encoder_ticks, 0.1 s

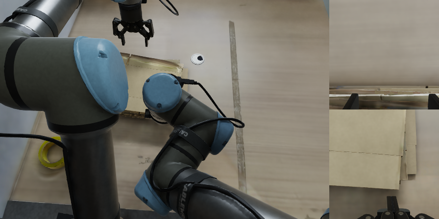R joints -27 -102 -115 -46 79 59, 406 83 97, 24 1 -97, 5 -100 0, 0. L joints -84 -133 -62 -90 92 3, 708 256 85, -24 -1 -97, 5 -100 0, 88. Camera 130 27 765, 42 10 -90, 15 -99 -4
1740,892,737,1524,2951,2724,0,1094,530,1342,1026,3092,2084,88

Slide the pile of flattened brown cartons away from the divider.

1740,854,715,1581,2951,2723,0,1096,520,1304,1076,3092,2084,88
